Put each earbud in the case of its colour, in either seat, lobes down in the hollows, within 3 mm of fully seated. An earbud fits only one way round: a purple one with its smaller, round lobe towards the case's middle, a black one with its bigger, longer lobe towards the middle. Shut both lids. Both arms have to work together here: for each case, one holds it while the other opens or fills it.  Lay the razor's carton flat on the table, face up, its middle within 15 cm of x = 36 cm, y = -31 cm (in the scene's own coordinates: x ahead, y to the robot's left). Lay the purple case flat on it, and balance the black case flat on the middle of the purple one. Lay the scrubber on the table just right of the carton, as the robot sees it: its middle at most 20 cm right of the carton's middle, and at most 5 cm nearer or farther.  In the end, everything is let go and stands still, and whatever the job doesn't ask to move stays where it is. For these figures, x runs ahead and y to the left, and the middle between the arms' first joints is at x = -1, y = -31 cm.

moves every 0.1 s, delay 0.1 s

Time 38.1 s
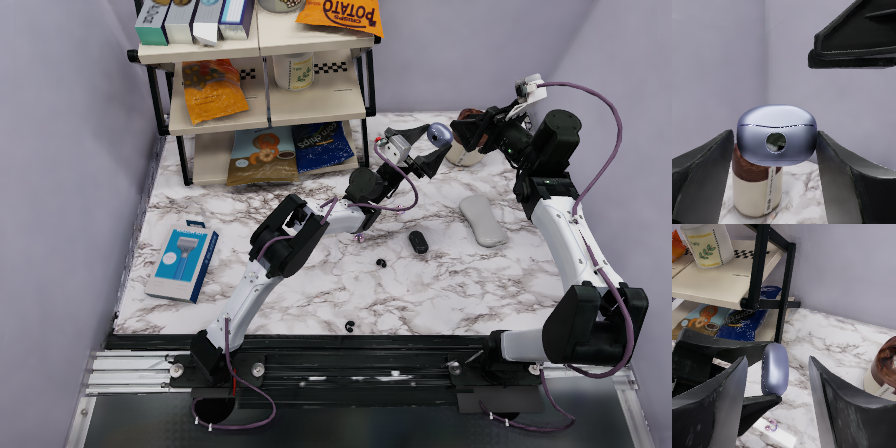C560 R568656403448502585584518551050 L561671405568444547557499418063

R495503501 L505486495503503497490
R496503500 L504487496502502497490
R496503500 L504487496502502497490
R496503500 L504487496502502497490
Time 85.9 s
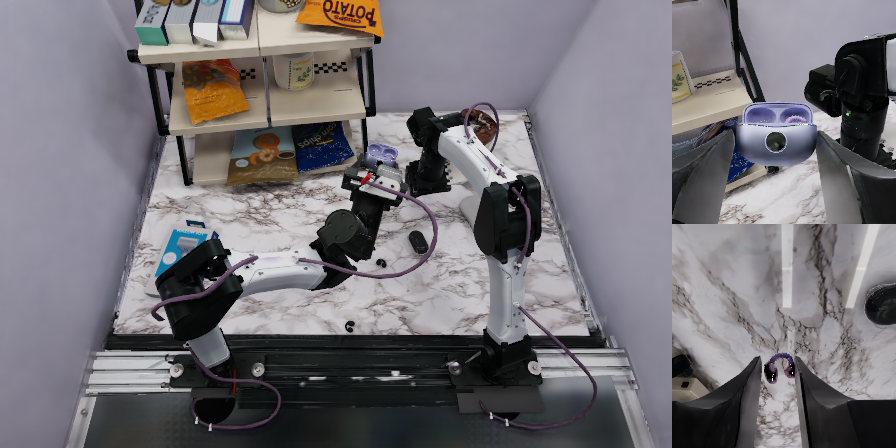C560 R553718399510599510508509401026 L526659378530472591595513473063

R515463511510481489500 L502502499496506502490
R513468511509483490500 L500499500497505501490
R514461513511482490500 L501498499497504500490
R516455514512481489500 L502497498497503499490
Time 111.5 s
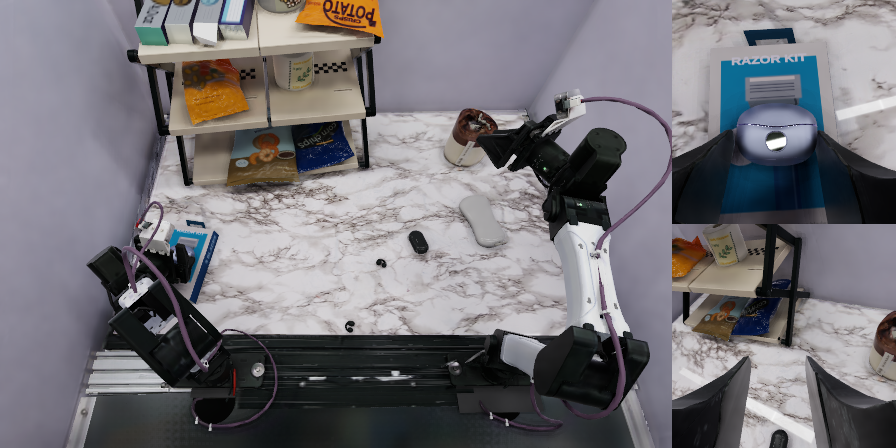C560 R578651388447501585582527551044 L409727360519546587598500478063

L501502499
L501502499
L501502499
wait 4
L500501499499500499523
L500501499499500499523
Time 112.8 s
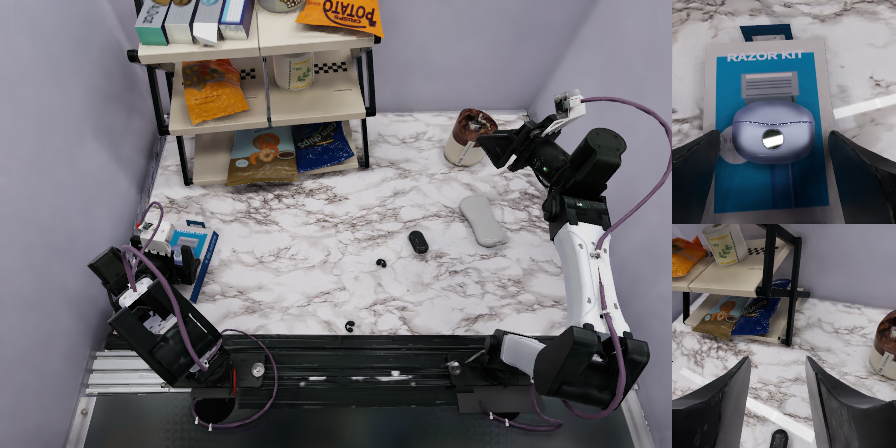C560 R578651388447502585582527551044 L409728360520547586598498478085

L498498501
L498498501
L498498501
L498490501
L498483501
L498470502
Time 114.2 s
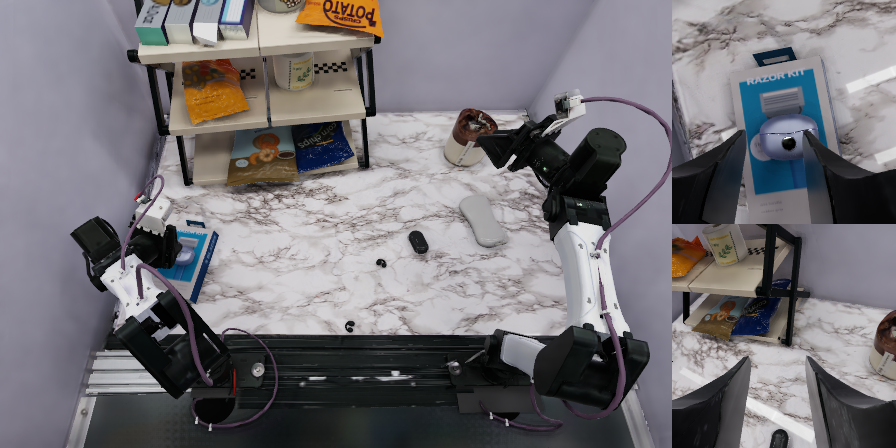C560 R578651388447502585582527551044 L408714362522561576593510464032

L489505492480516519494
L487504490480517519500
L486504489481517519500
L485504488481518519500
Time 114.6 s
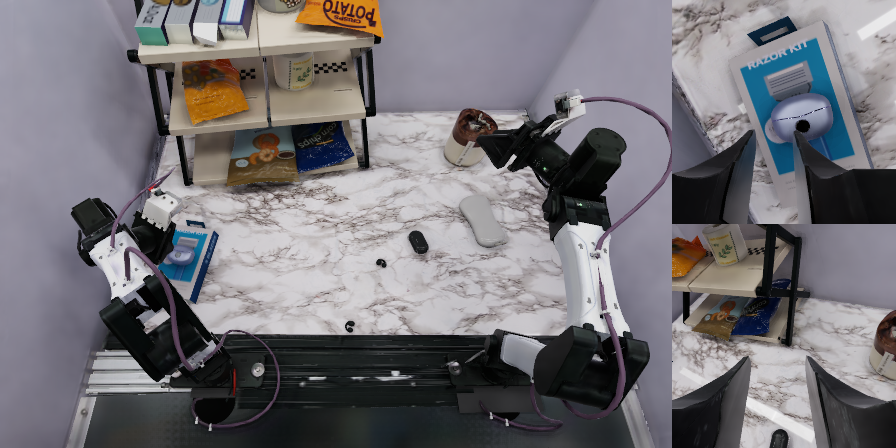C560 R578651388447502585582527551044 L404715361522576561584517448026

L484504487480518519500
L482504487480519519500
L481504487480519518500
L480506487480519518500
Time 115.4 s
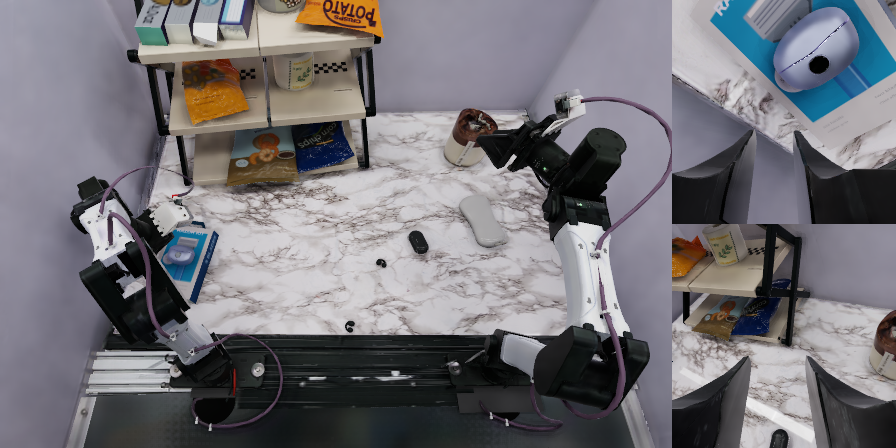C560 R578651388447502585582527551044 L394722356511596524554514417026

L480509493482518515500
L481506493485516513500
L483504494488513511500
L486501496490511510500
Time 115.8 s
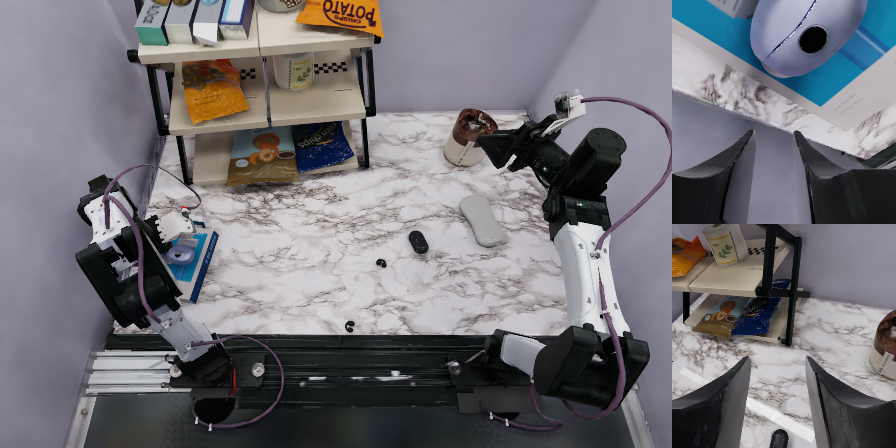C560 R578651388447502585582527551044 L389726354504600508540506409026

L488500498491510509500
L489500499491509508500
L489500499492508507500
L489501499492508507500
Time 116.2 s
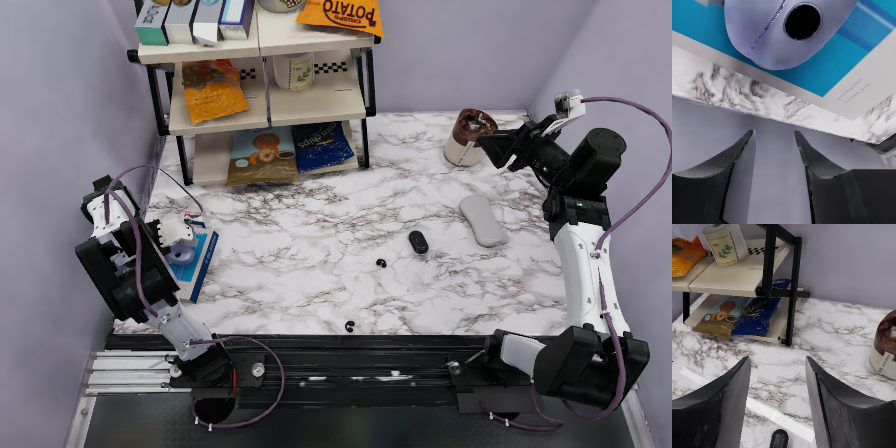C560 R578651388447502585582527551044 L387728353499600501533502406026

L491498499494506506500
L494496500496505505500
L495495501497503504500
L496495502498502503500
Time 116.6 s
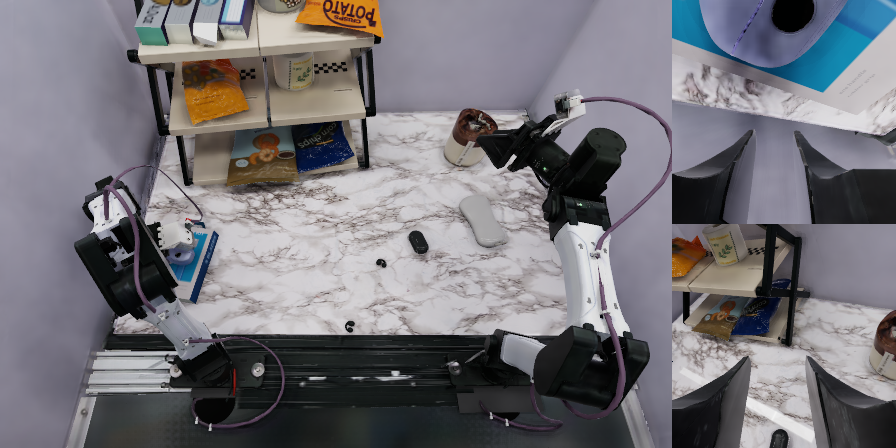C560 R578651388447502585582527551044 L385729353496600498529499404026

L497495502498502503500
L497495502498502503500
L498496502499502502500
L499497500
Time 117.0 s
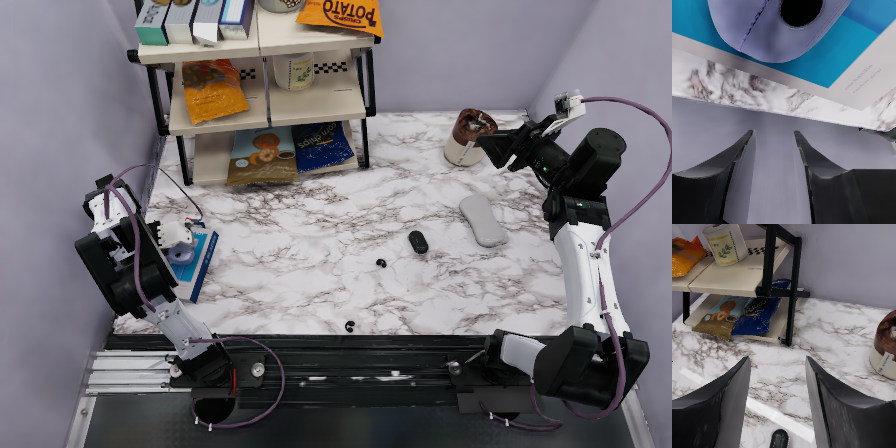C560 R578651388447502585582527551044 L384728354494600498528500404026

hold
L501500498
hold
hold
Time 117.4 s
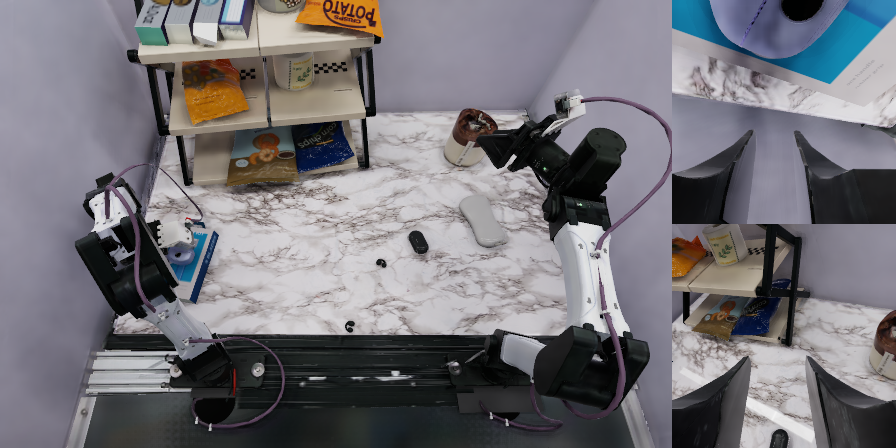C560 R578651388447502585582527551044 L384728354493600497527499404026

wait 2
L497506500
L495512501
L495518501
L496523501
L497523499
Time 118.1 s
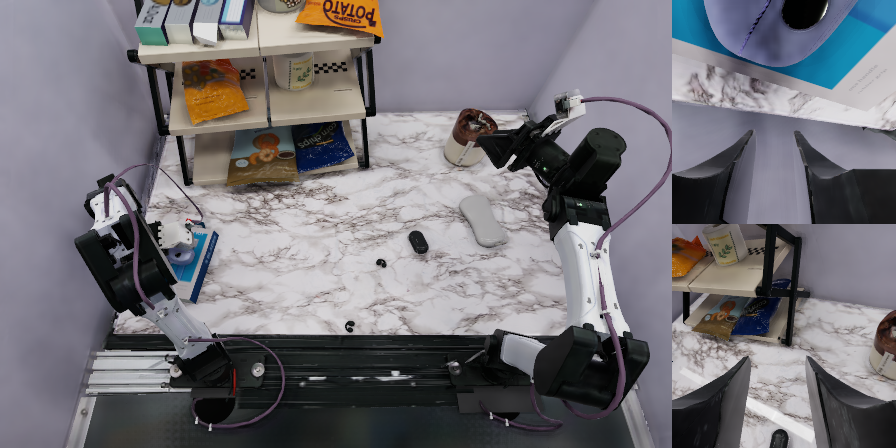C560 R578651388447502585582527551044 L384730355494600497526498404026

L499523496
L504520494
L508515494
L516511495500499497519
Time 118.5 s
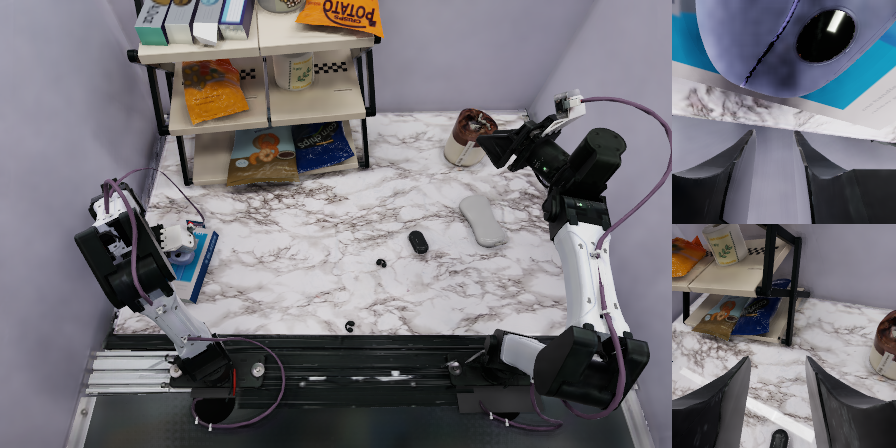C560 R578651388447502585582527551044 L384734354494600497526499404026

L523508497501499495519
L531505501502498492539
L539504503504498489526
L545502503505497487528
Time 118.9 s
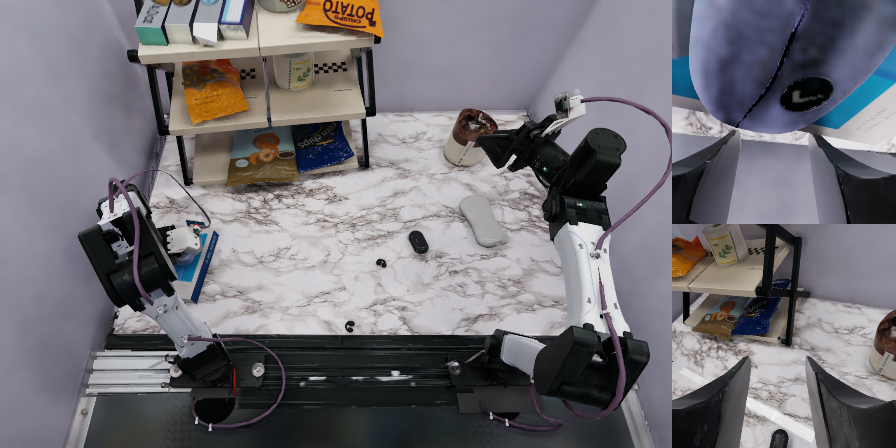C560 R578651388447502585582527551044 L389736356496600497524498403069

L551502499505497484512
L555502495505496483510
L556503491504496482500
L558503488503496482500
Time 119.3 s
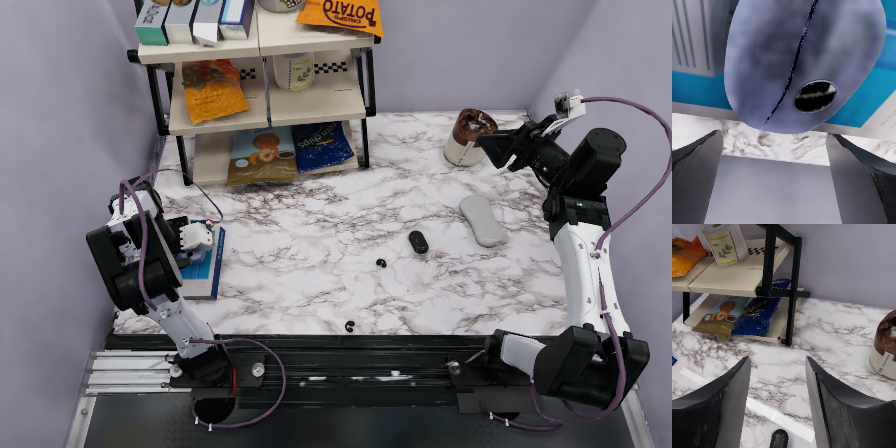C560 R578651388447502585582527551044 L399735357504600501524500403082

L558504488503496482500
L558504493502496485500
L556505498501495487500
L555505503501495490500
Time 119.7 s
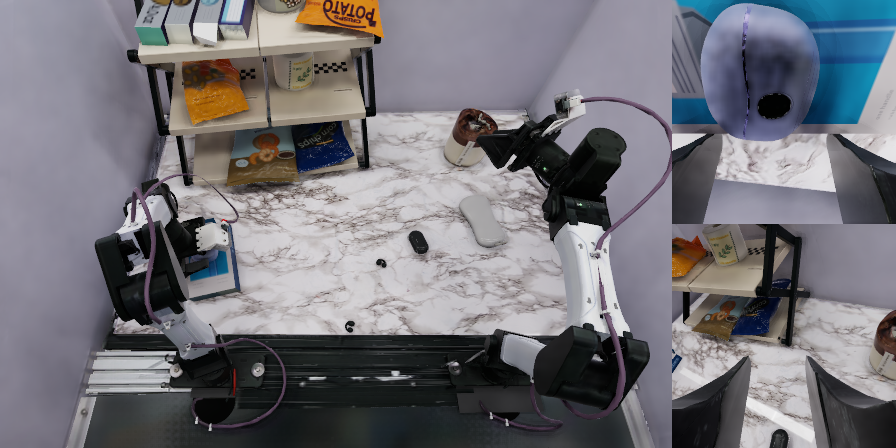C560 R578651388447502585582527551044 L412734357512599503523500403082

L554505504500495491500
L551505504500494492500
L549504505501494493500
L547503506501494494500
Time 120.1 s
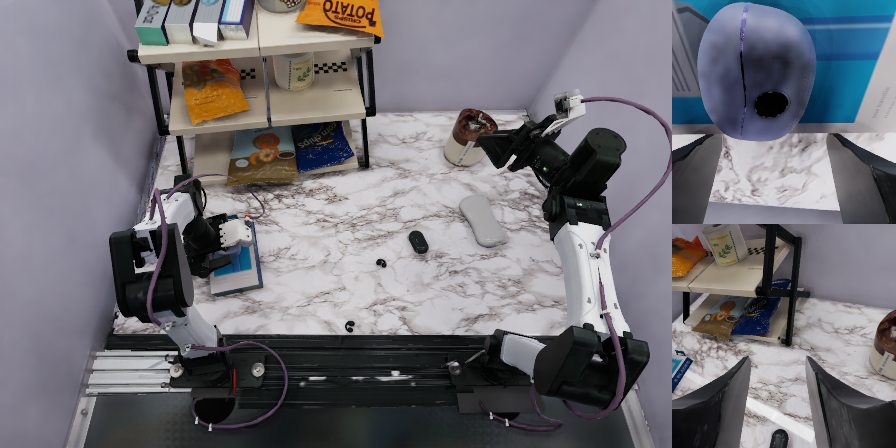C560 R578651388447502585582527551044 L426735359514599502522498403082

L547503507501494494500
L547503508501494494500
L546503511501494494500
L545503513502494495500
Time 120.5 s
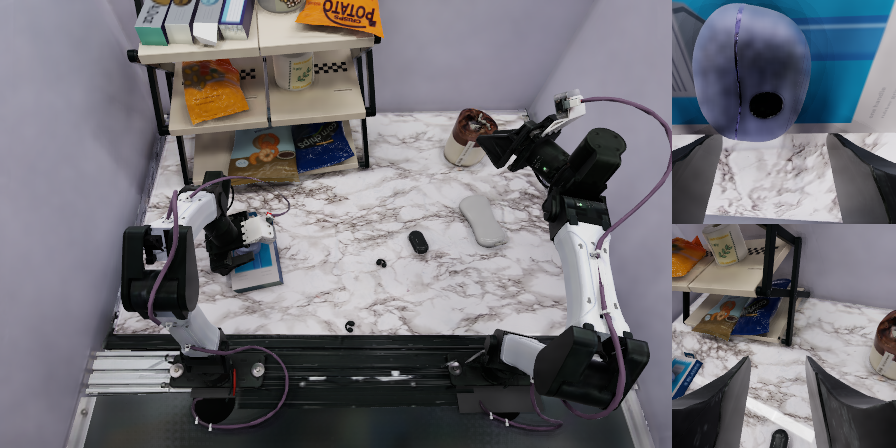C560 R578651388447502585582527551044 L438735360514599501522498403082

L545502516502494495500
L545501517502494495500
L545501518502494495500
L532501514502495495500
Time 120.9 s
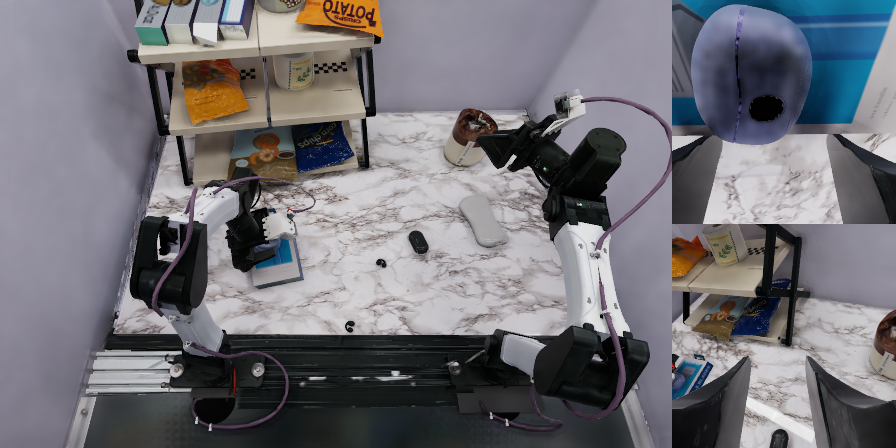C560 R578651388447502585582527551044 L450735363515599501523498403082

L530501512502495495500
L527501511502495496500
L530501512502496496500
L525501511502497496500
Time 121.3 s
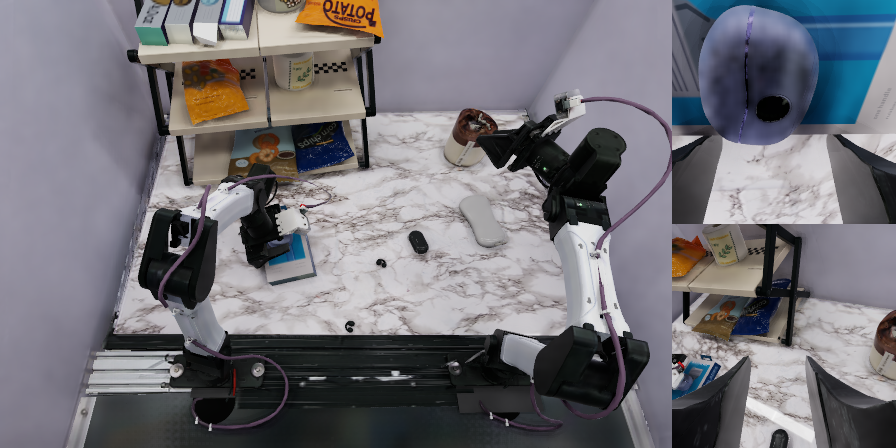C560 R578651388447502585582527551044 L457735366515599501525498403082

L521501509502497496500
L517501509502496496500
L518501509502497496500
L519501509503497496500
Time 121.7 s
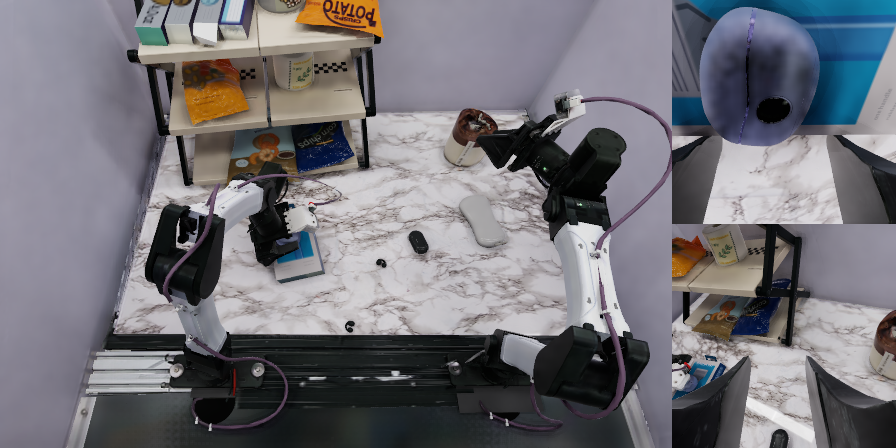C560 R578651388447502585582527551044 L461735367515599501525498403082

L518501509502498496500
L518501508502498496500
L518501509502498496500
L516501508502498496500
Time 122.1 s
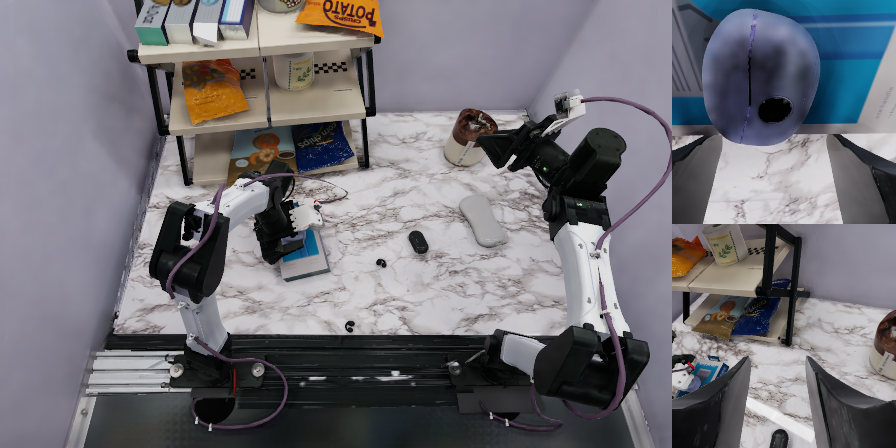C560 R578651388447502585582527551044 L464735368515599502525498403082

L513501507502498496500
L510502506502498496500
L509502505502498496500
L509501505502498496500
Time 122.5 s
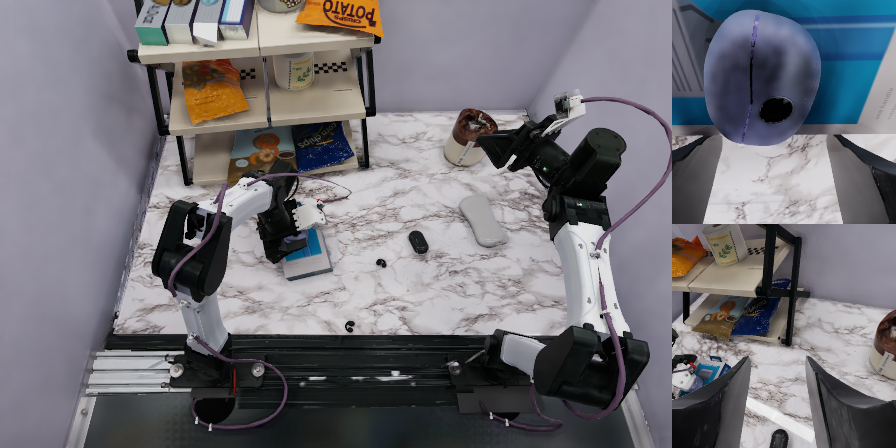C560 R578651388447502585582527551044 L465735368515599502526498403082

L508501505502498497500
L507501505502499497500
L506501503501500497500
L504501502
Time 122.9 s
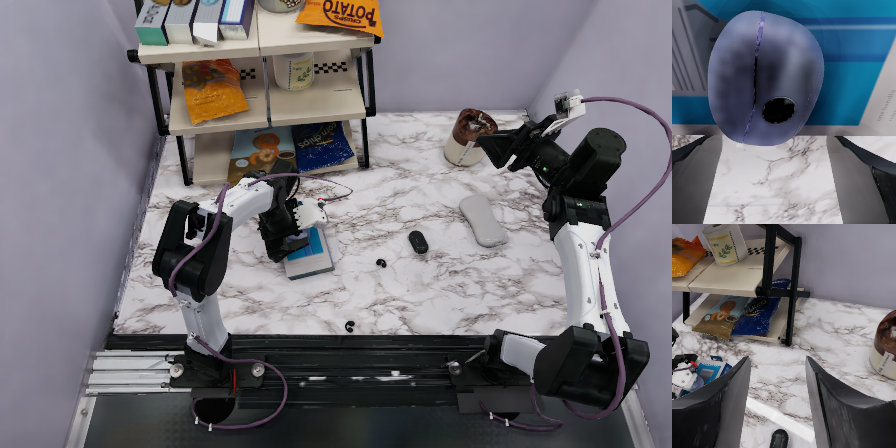C560 R578651388447502585582527551044 L467735369517599504527499404082

L503501501
hold
hold
hold
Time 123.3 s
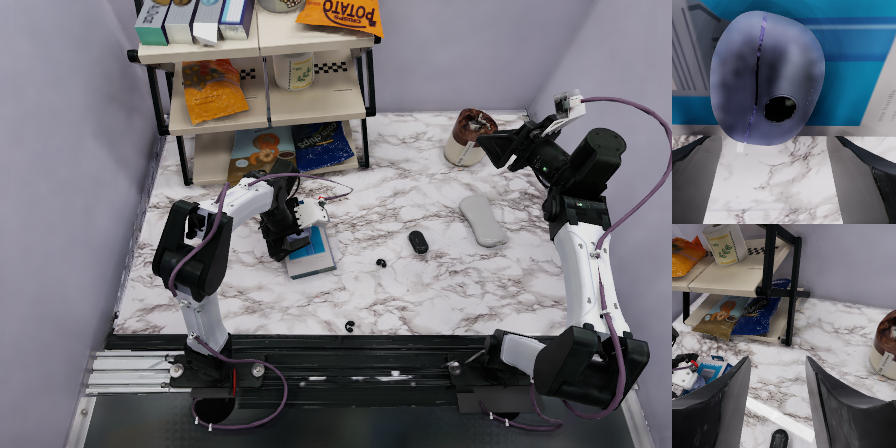C560 R578651388447502585582527551044 L468736370518598504527499404082

hold
L493497498
L488493496
L484477495
L482461493
L496449493502500498500
L513442494505500495500
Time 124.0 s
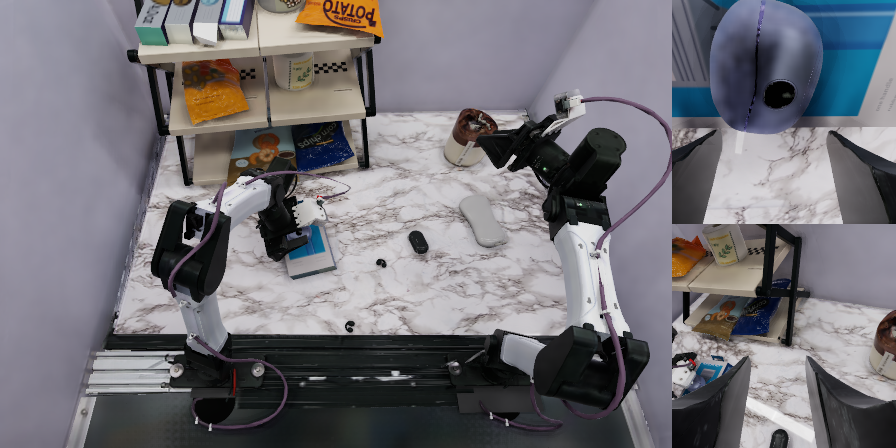C560 R578651388447502585582527551044 L466731370520598504527498404082

L528453492505500492509
L537468489503500492509
L541480488501499492507
L529485492501498494500
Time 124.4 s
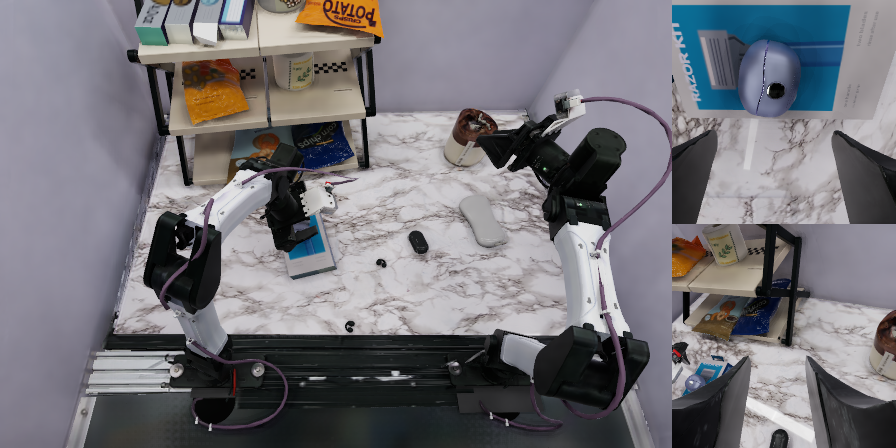C560 R578651388447502585582527551044 L478721369529596508524501403091

L531486499503496492500
L534488503505496490500
L541489504506496489500
L535490504505497490500
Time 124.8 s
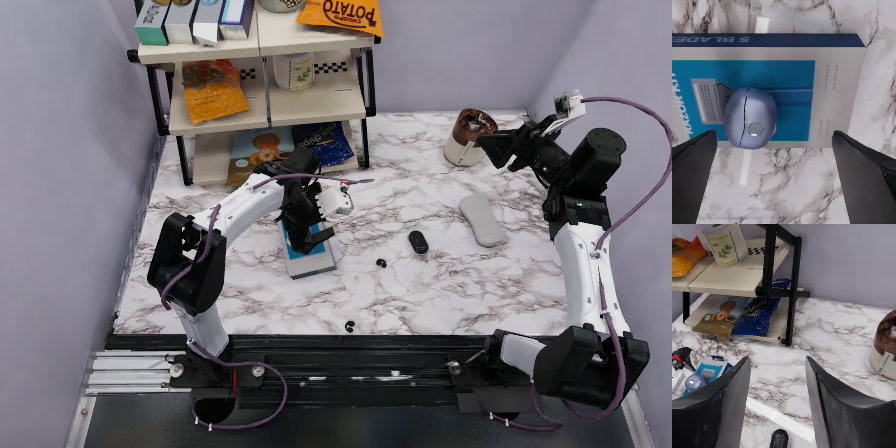C560 R578651388447502585582527551044 L489720369537592511525501403091

L536493504505497490500
L536496505504496489500
L541499506504496488500
L535500504503497490500
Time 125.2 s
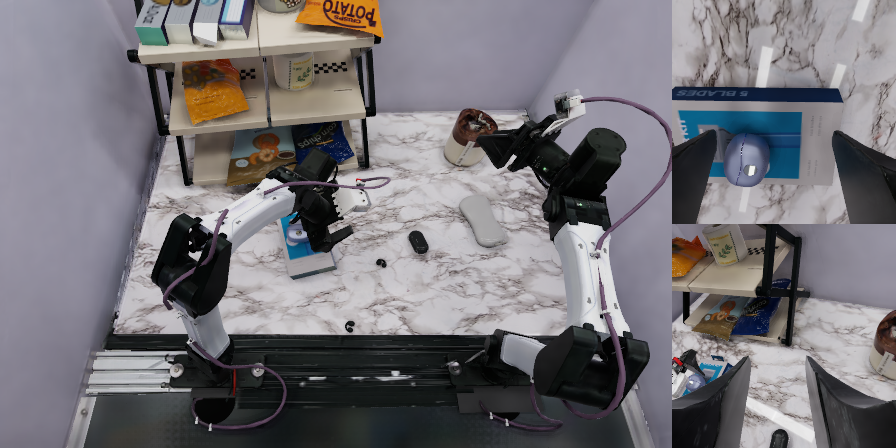C560 R578651388447502585582527551044 L501718369547587515526503403091

L536502503503497490500
L536502504503496490500
L541503504504496489500
L533504503503497491500
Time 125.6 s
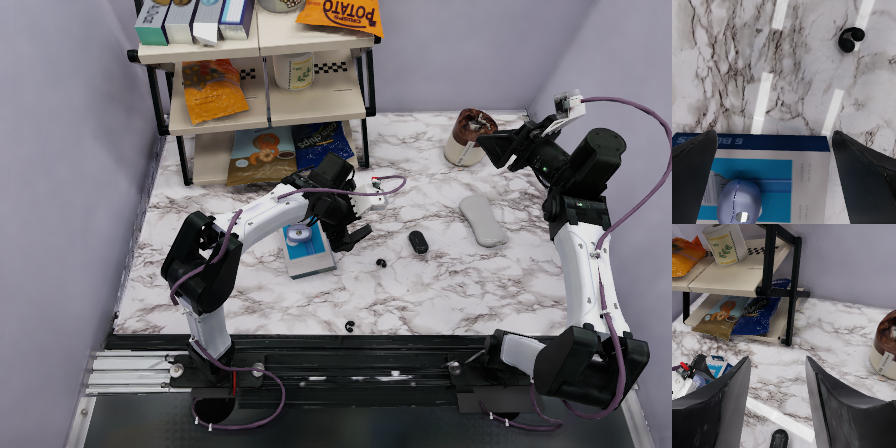C560 R578651388447502585582527551044 L514719370556581518527503404091

L534504504503497490500
L534503505503496489500
L540504505503496488500
L533504503502497490500
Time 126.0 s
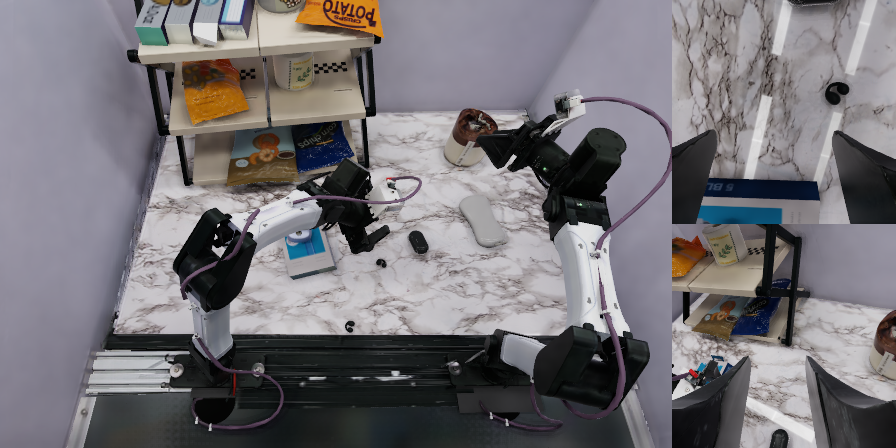C560 R578651388447502585582527551044 L526720371564574520527503404091

L535503503502497489500
L537500506503496488500
L541499508504496487500
L536497507504496489500
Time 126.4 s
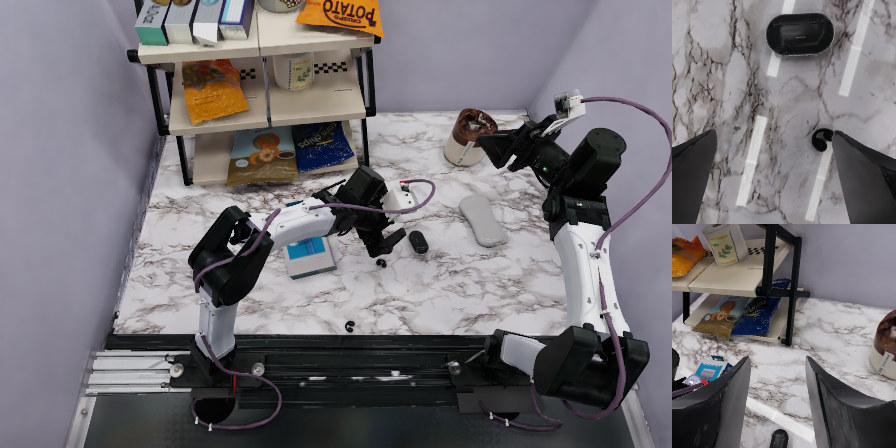C560 R578651388447502585582527551044 L538723370570568520528500404091

L533494509504496489500
L529487513505495489500
L528484515506495489500
L525484514506495490500
